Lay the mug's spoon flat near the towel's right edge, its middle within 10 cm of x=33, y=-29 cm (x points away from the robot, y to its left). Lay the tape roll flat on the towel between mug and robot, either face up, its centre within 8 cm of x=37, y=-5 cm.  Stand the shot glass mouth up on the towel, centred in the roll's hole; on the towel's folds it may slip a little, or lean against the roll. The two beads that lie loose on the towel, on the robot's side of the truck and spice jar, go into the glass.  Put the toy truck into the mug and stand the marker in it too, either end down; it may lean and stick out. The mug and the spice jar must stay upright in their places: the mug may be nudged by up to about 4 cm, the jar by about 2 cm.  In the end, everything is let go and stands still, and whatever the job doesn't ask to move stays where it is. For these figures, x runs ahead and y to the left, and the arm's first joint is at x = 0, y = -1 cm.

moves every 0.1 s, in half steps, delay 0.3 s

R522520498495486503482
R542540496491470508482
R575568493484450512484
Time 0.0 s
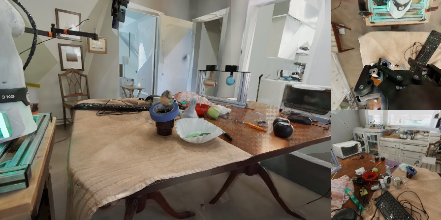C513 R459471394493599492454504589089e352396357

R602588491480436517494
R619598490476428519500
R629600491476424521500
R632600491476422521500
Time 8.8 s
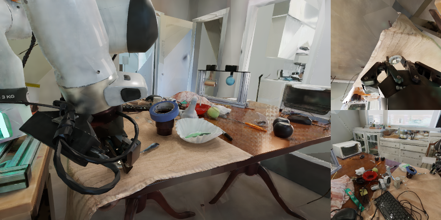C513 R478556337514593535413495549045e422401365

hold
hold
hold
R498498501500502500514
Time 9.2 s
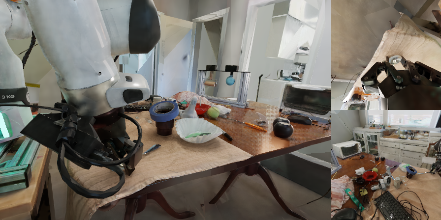C513 R479557336515593535413496549045e423402365

R498498501500502500514
R498498501500500500513
R498498501500500500508
hold
hold
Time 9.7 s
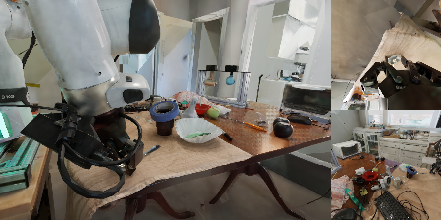C513 R479557336515593535413496549054e423402365

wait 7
R498464501
R499430503
R505388520
R514356543501502497500
R530358587501500495500
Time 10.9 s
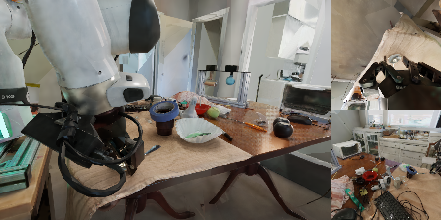C513 R479555336515593535413496548058e421401365

R542370622499500491500
R551402649497498490500
R557430659494498490500
R561450662492496491500
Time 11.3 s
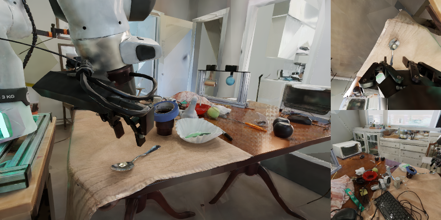C513 R484538341515593534412497547058e406394364

R563462658490496492500
R569464652489498493500
R572464648490498492500
R567468625491500493500
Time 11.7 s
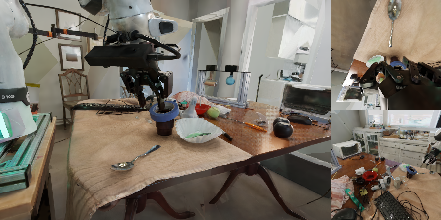C513 R494525366521592534411504545058e393390365

R560474602492500495500
R544490555493500500500
R529504522494502501500
R522512501495502503500
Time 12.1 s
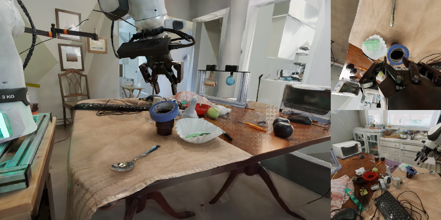C513 R503519389525591532410510542058e393390369

R516514495495502503500
R514514496495502503500
R514512496495502503500
R512512497495502503500
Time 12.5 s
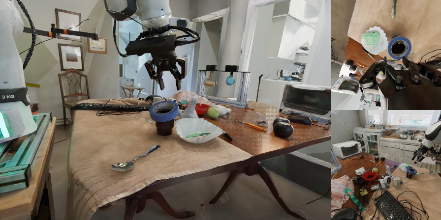C513 R505517395526591531410511541058e394390370

R511508498
R506506499
hold
hold
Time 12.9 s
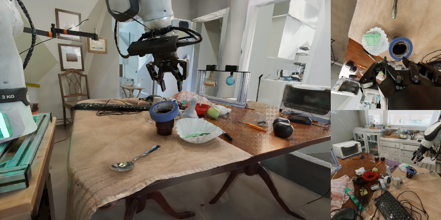C513 R507518394525592530410511542058e396391371

R497496502
R497496502
R497496502
R497496502
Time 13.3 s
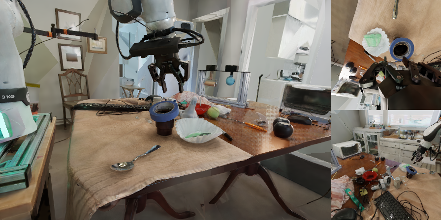C513 R508519394525593529410511542058e398391372

R497496502
R497496502
R497496502
R497496502
R497498502
R496498500
R496500500
R496502500
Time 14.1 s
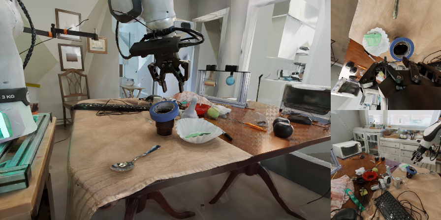C513 R508518394525593529410511542058e398391372

R496502500
R496502500
hold
hold
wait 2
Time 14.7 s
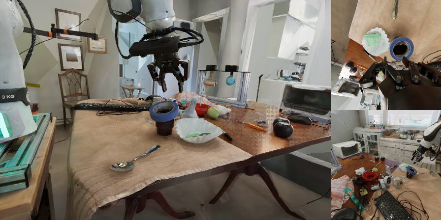C513 R507518394525593529410511542058e397391372

hold
R505514504497486495484
R507526508491470489484
R512542512486452485487
R517556513483442482500
R524570514486450485500
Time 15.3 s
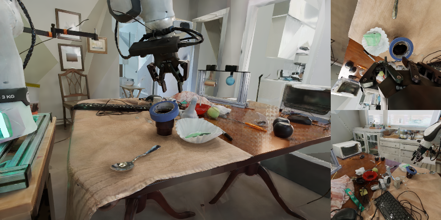C513 R507519395525592529408513537046e398391372

R531576517488464488500
R538576517493478492500
R541574518495488496500
R537556511498492497500
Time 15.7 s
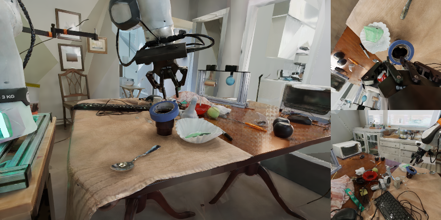C513 R506524397525593529403521515042e401392375

R534536506498494497500
R528520500
R525510499
R521508499
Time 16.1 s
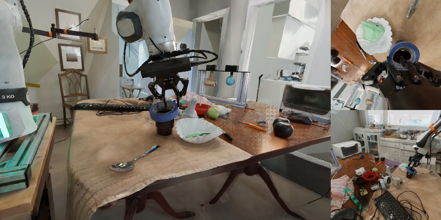C513 R508533399524593528403522509042e409395379

R519508500
R515510498
R511510498
R508508498
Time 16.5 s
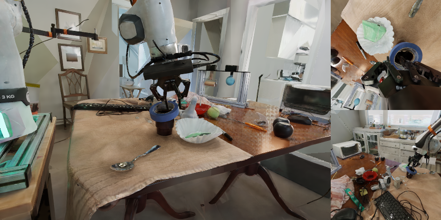C513 R510534399524593528403523508042e411396381

R503504498
hold
hold
R498496501
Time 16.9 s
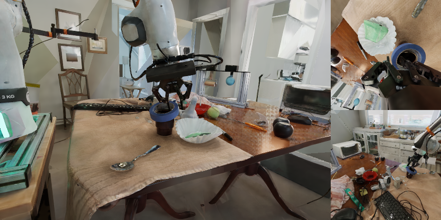C513 R512535399525593528403524507042e413396381

R498496501
R498496501
R498496501
R498496501
R498496501
R498496501
R498496501
R498496501
R496496500
R496498500
R496500500
R496502500
R495502499
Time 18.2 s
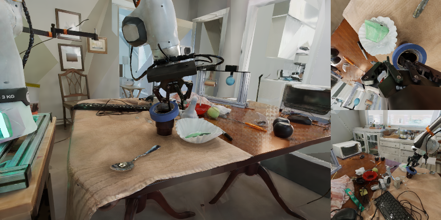C513 R512535399525593528403524507042e413397381

R495502499500502500460
R495502499500502500460
R497500499500502500461
R498498501500500500471
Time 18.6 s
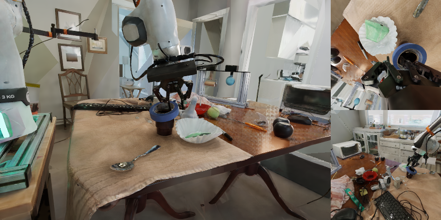C513 R512535399525593528403524507041e413396381

R500498500500500500480
R500500500500502500483
R501500497500502500483
R502502496500502500484
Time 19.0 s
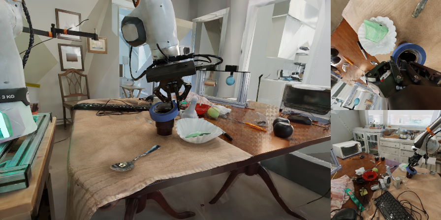C513 R511535399525593528403524507017e413396381

hold
hold
hold
hold
hold
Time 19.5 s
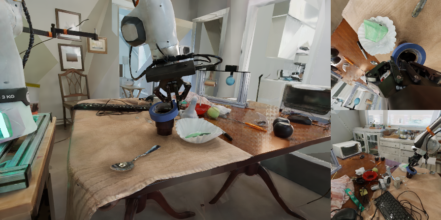C513 R511535399525592529403524508016e412396381

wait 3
R499474498
R499444498
R469424502492502507490
R438412509489506513490
R386438523482512525490
R390462526487510522490
R362492526480514528490
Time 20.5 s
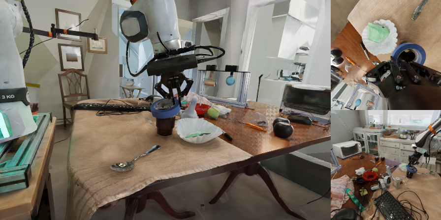C513 R512530398525594524403524508016e409395379

R347520523474518534490
R335536523469520537490
R368564516473516530490
R407586504479512519490
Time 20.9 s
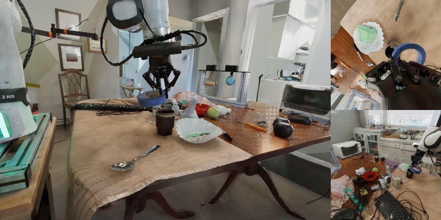C513 R497525401515598514402514513016e398391374

R449598493487508513490
R479608489490504506490
R498594492493500504490
R502576496
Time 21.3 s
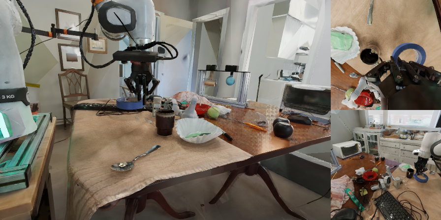C513 R478535405502600503402502520016e396391375

R505558501
R509544504
R512528505
R512516505
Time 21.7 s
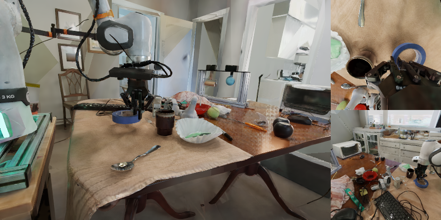C513 R475548403501600500402501521016e405393380

R511508503
R509502504
R508502502
R505502501
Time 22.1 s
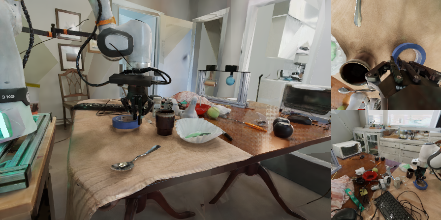C513 R476552404500600499403501522016e410395383

hold
hold
hold
hold
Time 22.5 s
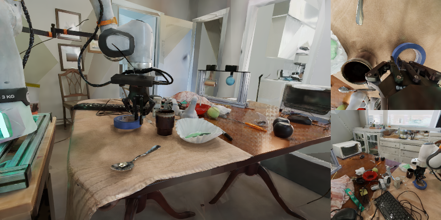C513 R477552404501600500402501521016e410396383

hold
hold
hold
hold
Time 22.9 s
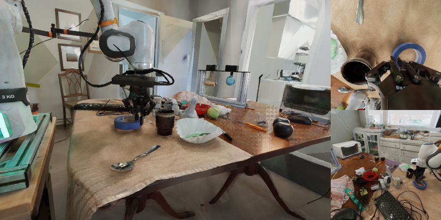C513 R477552404500600500402500521016e411396383

hold
hold
R500498500500502500522
R500498500500502500522
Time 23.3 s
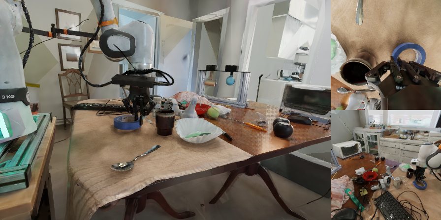C513 R477552404500600499402500521016e411396383

R500498500500502500522
R498498501500500500513
R498500501500500500505
hold
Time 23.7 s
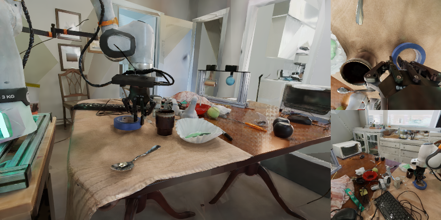C513 R477552404500600499402500521029e411396383

hold
hold
hold
hold
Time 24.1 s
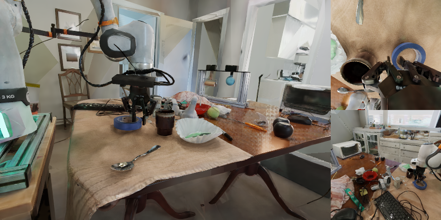C513 R477552404500600499402500521038e410396383

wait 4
R499464498
R499428498
R505382509
R512350516501498495500
R536372560505494488500
R553408601509488483500
R565480633510484482500
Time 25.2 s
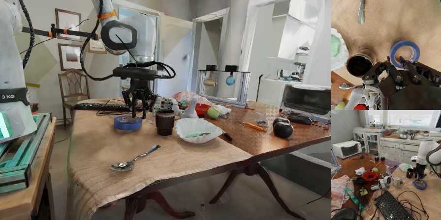C513 R477544405498600500402498520038e405393380

R572538648511484484500
R570572630512486486500
R570588607509486488500
R557572564505490492500
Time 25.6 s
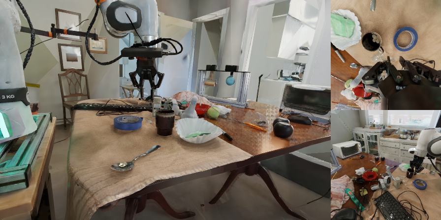C513 R483529420506600506401505514038e397391378

R543548533501494495500
R532526516501496495500
R524510509501496495500
R519506505501496495500
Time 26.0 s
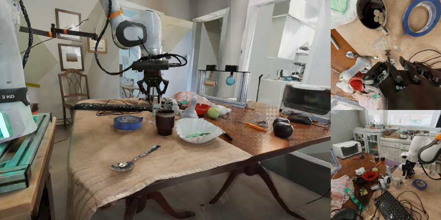C513 R489537435510599511401508510038e407395387

R516506504
R513508502
R508510502
R505508501
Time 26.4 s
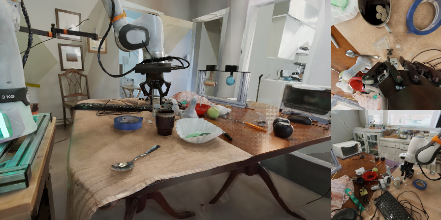C513 R492539436510599512401509509038e410396388

R503504501
hold
hold
hold
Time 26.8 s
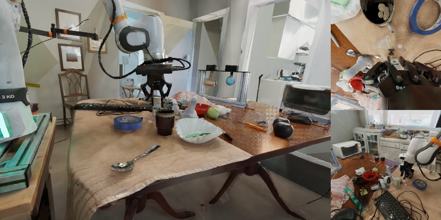C513 R493540436512599512401511508038e411397389

hold
hold
hold
hold
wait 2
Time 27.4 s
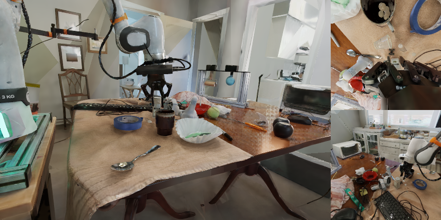C513 R493540436512599512401511508038e411397390

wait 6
R503518501501494509500
R508536502501486518500
R513556506501484521500
R518572510500486519500
R515582514501490513500
R510586517501494509500
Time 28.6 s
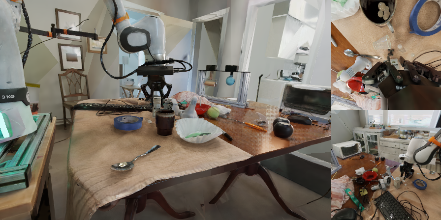C513 R493541436508599513400507505038e413398390

R508574518501496506500
R512560516
R513546513
R512538512
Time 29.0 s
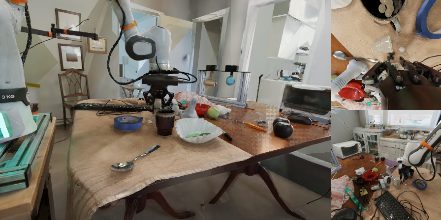C513 R493550436501599513400501500038e420403393

R511528510
R511522510
R510516508
R510514508
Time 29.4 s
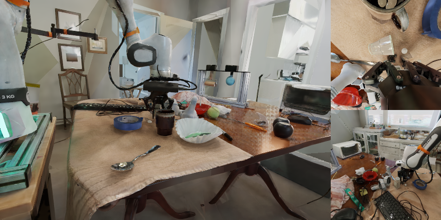C513 R494556437500599512400500499038e424406395

R509512507
R509514507
R508512505
R505510504
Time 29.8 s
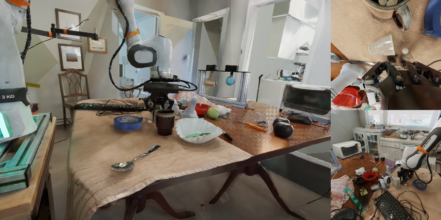C513 R494557438500599513400501499038e425406396

R502506503
R501506502
R500506500
R499506498
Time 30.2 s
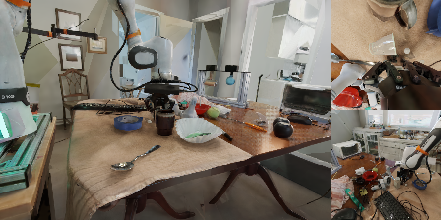C513 R495558438500599514400501499038e426407395

R499506498
R499506498498500501461
R499506498498500501461
R499506498498500501464
R495506496498500501474
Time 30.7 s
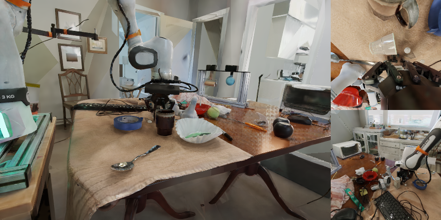C513 R495558439501599514400501499037e426407395

R495506496498500501475
R495506496498500501475
R495506496498500501475
R495506496
R495506496
R495504496
R495504496
R495504496
R495506496
R494474497
R494442497
R494404494498502501490
R493368488497506502490
R496356454493522504490
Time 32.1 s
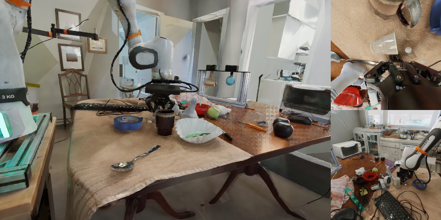C513 R496557439501599514400501499025e426407395

R498358418489538504490
R498382378483554507490
R492406353482564508490
R491424343480570509490
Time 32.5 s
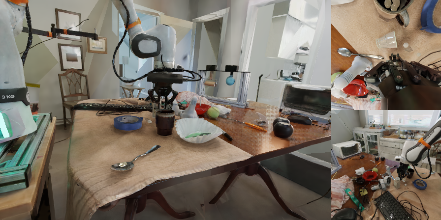C513 R499544438502599515400501504025e420402391

R490432341480574509490
R488458363483566507490
R487482384485556506490
R479512426489538504490
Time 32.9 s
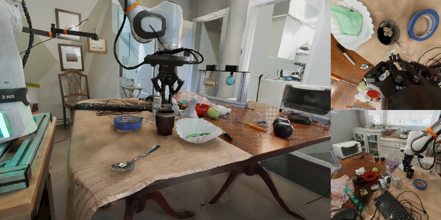C513 R503532419502600507406499534025e412397384

R476534459490522503490
R477544481492512502490
R484548489493508500490
R488548491493506500490
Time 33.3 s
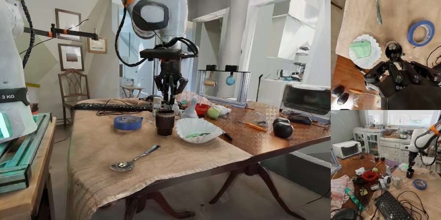C513 R504531403500600503417499556025e411395381

R490546494495506499490
R492542498497506499490
R493540500497506499490
R491524501
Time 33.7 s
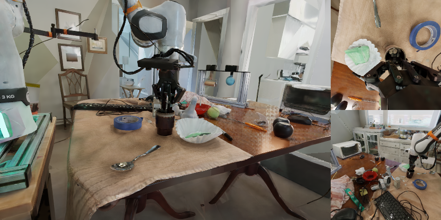C513 R502539401499600500418499558025e415398383

R493510500
R494496501500506500490
R494490501502506499490
R496488500502506499490
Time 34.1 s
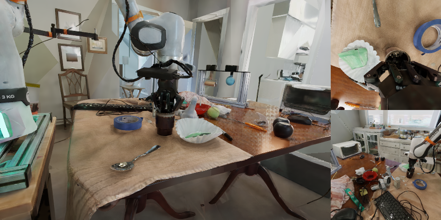C513 R502546401499600499418500558025e419400385

R496488500
R496488500
R494488501
R494490501
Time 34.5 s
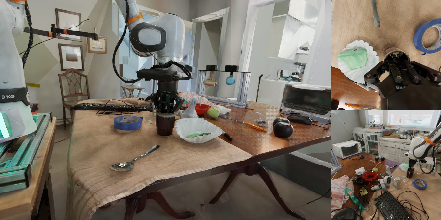C513 R502547401499600499419500558025e420400385

R493492500
R492494498
R493498500
R495500499
